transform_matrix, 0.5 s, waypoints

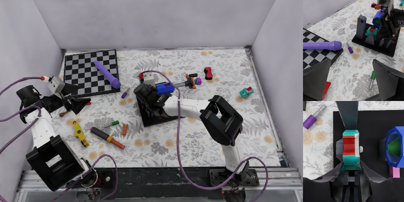R 360 60 79, 76 19 -63, 24 -97 -1, 24. L 299 323 235, 65 -75 -9, -76 -66 1, 79. Camera -181 24 963, 51 2 -86, 0 -100 -2
right matrix: 0.610 0.238 0.756 0.360 0.139 -0.971 0.194 0.060 0.780 -0.013 -0.625 0.079; gripper: 0.024
left matrix: 0.068 -0.756 0.652 0.299 -0.061 -0.655 -0.753 0.323 0.996 0.011 -0.091 0.235; gripper: 0.079

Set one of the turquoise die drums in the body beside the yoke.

right matrix: 0.479 0.245 0.843 0.358 0.115 -0.970 0.216 0.062 0.870 -0.006 -0.493 0.076; gripper: 0.010
left matrix: 0.067 -0.756 0.651 0.299 -0.059 -0.654 -0.754 0.323 0.996 0.012 -0.089 0.235
